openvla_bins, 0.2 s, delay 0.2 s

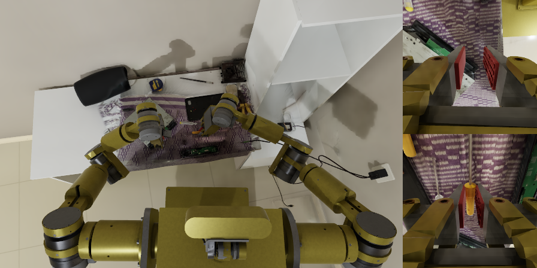R 0 -11 1269, -28 30 91, 6 95 -30, 12. L -171 30 1177, -1 31 95, -6 95 -31, 22. Camera 1241, 1 -30 -95

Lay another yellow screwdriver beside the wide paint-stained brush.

160 120 130 128 128 130 22 128 128 128 128 128 128 73
